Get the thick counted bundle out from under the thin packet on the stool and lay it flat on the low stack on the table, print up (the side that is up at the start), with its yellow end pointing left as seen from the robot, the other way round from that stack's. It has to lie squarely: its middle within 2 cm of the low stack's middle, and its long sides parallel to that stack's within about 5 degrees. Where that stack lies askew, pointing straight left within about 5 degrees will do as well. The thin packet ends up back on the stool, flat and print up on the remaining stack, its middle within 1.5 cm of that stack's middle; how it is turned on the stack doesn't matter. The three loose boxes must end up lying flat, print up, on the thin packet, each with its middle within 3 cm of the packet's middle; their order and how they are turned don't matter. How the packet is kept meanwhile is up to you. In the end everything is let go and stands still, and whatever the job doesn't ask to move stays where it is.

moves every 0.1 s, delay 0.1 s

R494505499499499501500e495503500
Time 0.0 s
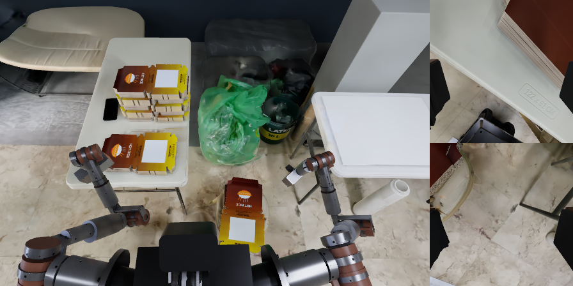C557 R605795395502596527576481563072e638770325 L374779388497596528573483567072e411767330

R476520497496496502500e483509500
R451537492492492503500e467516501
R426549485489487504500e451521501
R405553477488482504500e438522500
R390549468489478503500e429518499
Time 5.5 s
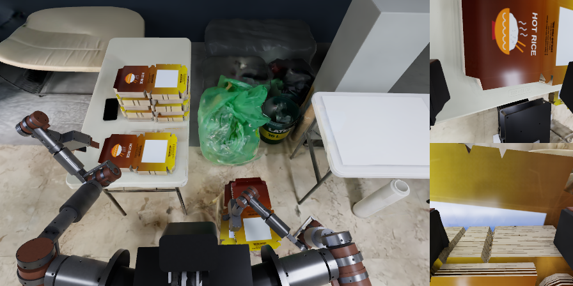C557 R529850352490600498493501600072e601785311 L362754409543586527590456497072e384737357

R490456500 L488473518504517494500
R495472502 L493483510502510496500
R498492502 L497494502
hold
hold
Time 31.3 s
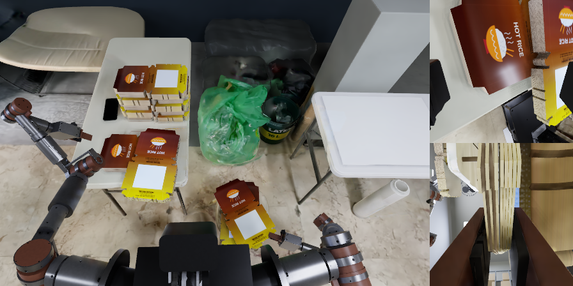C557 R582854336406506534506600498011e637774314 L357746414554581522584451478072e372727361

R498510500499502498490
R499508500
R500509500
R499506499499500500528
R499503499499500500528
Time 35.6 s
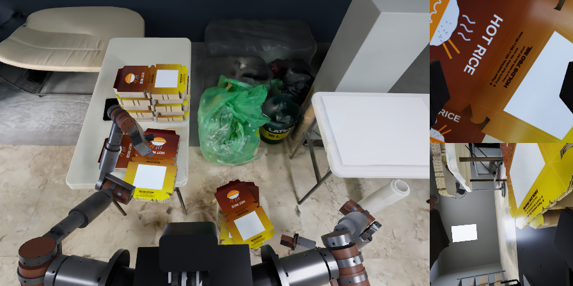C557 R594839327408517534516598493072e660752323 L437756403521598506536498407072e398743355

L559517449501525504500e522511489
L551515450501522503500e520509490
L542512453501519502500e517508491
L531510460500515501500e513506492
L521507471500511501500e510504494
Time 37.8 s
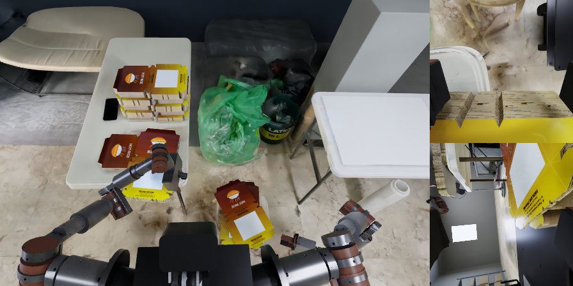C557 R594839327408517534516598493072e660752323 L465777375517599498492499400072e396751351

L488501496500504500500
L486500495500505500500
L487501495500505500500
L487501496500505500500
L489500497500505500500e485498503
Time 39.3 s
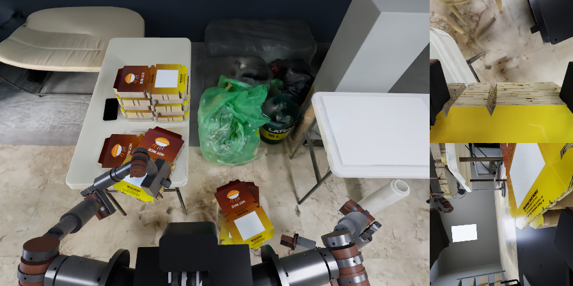C557 R594839327408517534516598493072e660752323 L448778367517598493461500408072e378752351

L485500497500506500500
L489501498500505500500
L489501499500504500500
L487500498500505500500
L485500499500506501500
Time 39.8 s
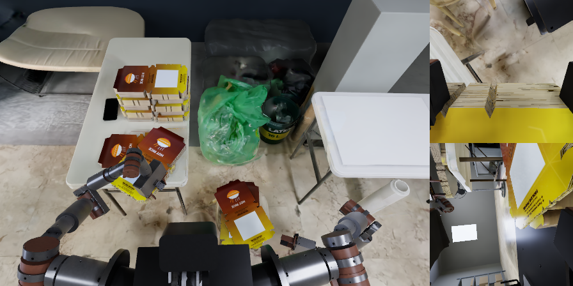C557 R594839327408517534516598493072e660752323 L442778365516598491451500413072e371750351

L485500499500506501500e483493502
L485500499500506500500e481493501
L487500500500504500500
L488500501500504500500
L486500501500505500500
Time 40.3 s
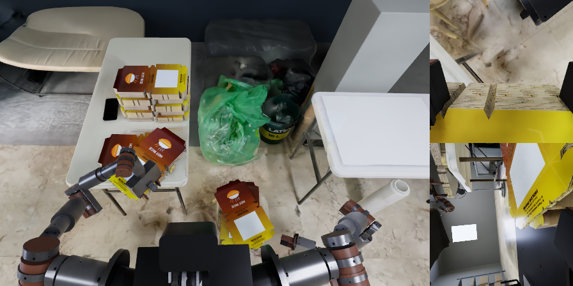C557 R594839327408517534516598493072e660752323 L434778364515598489440500420072e363748350

L485500501500506500500
L485501501500506501500
L485501501500505501500
L488500501500504500500
L487500502500504500500
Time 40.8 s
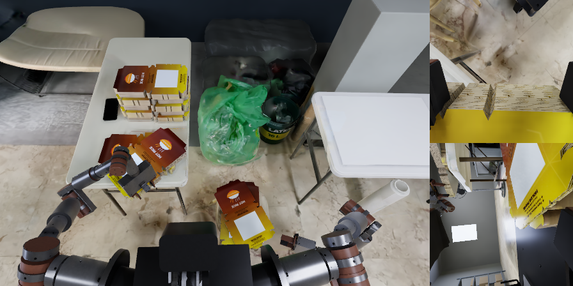C557 R594839327408517534516598493072e660752323 L427778364513598488432500427072e357747349

L486500503500505500500e485492500
L485500503500505500500e484491500
L484500503500505501500
L485500503500506501500
L487500503500505500500
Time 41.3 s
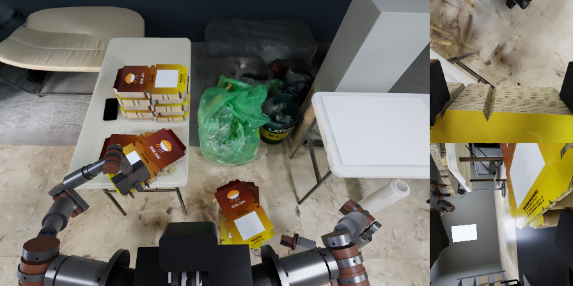C557 R594839327408517534516598493072e660752323 L420778365512598487424500435072e350744348

L488500504500504500500
L487501505500505501500
L486500505500505500500
L486500505500505500500
L485500505500505501500
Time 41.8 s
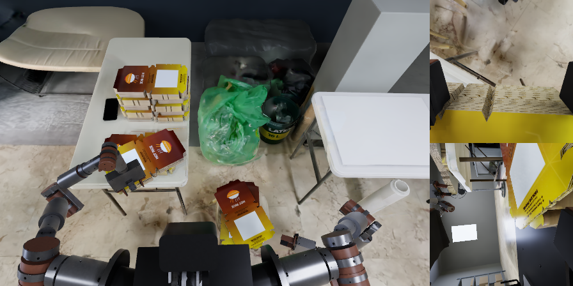C557 R594839327408517534516598493072e660752323 L413778367510598485417500444072e345742347

L487500505500505500500e488490499
L487500506500505500500e488490499
L486500507500505501500
L487500507500505500500
L487500507500505500500
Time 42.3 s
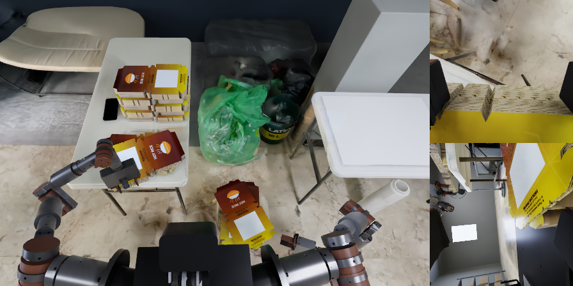C557 R594839327408517534516598493072e660752323 L407778369509598484411500455072e340738346

L487500507500505501500
L487500507500505501500
L488500508500504500500
L488500509500504500500
L488500509500505500500
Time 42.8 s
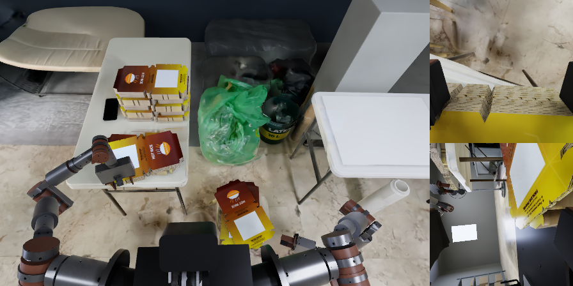C557 R594839327408517534516598493072e660752323 L400778372507598483406501465072e336736345

L488500509500505500500
L488500509500505501500
L487500509500504501500
L492499505e494493500
L493499506500502500500
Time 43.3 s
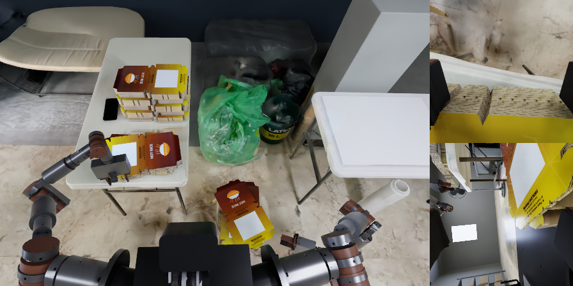C557 R594839327408517534516598493072e660752323 L393778376505598482403500474072e334733345

L491500509500505500500
L490500511501505500500
L490500511501505500500
L489500510500505501500
L489500510500505501500
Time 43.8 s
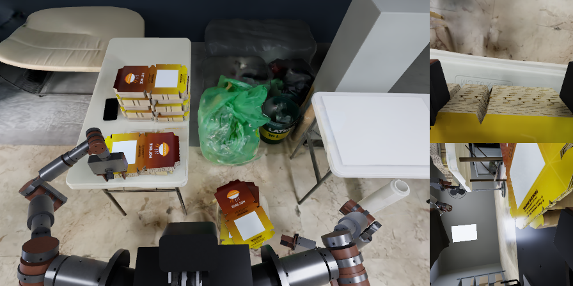C557 R594839327408517534516598493072e660752323 L389778381503598482401500486072e332730345

L493499507
L494499507500502500500
L492500510500505500500
L491500512500505500500
L491500512500505500500
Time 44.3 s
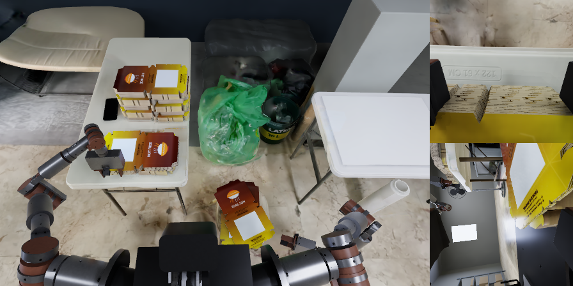C557 R594839327408517534516598493072e660752323 L385778385501598482400500494072e332729346

L491499512500505500500
L491499512500505500500
L495500508
L498485497
L499470489
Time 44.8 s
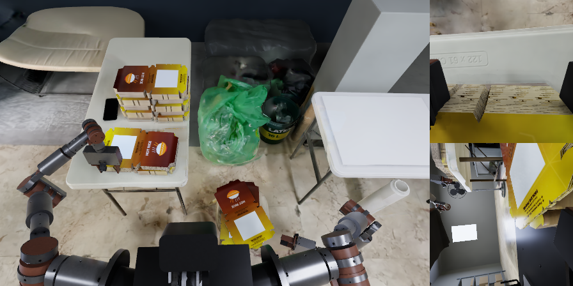C557 R594839327408517534516598493072e660752323 L381777389500598481400500502072e332726347

L499459490
L500454490
L500452491
L500452491
L500472495
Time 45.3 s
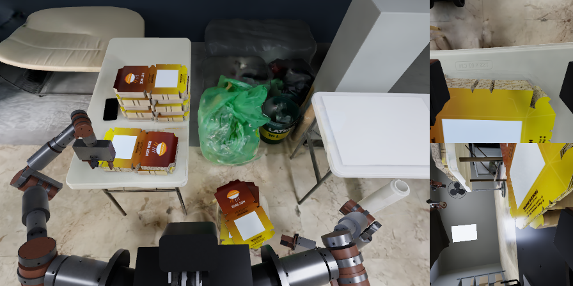C557 R594839327408517534516598493072e660752323 L380755384500598482400500501072e331717349

L500492500
hold
hold
hold
hold
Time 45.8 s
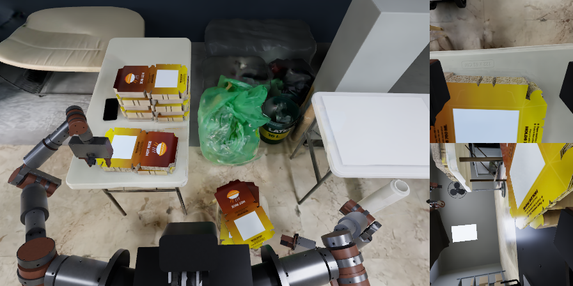C557 R594839327408517534516598493072e660752323 L380750383500598483400500501072e331714349

hold
hold
hold
hold
hold
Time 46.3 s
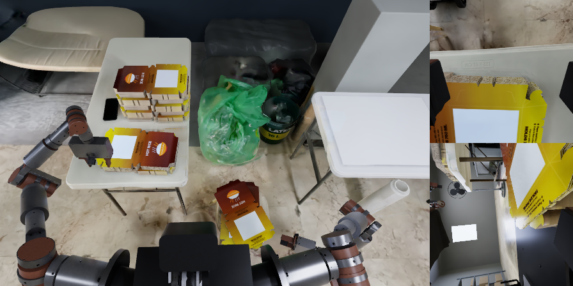C557 R594839327408517534516598493072e660752323 L380750383500598483400500501072e331714349

hold
hold
hold
hold
hold
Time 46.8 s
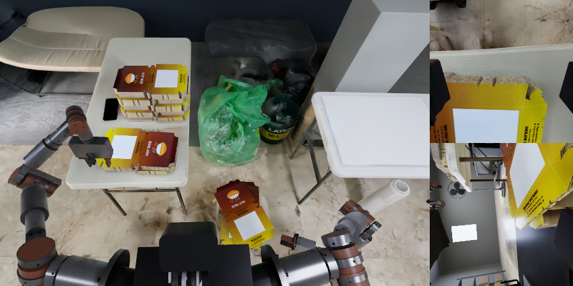C557 R594839327408517534516598493072e660752323 L380750383500598483400500501072e331714349

done
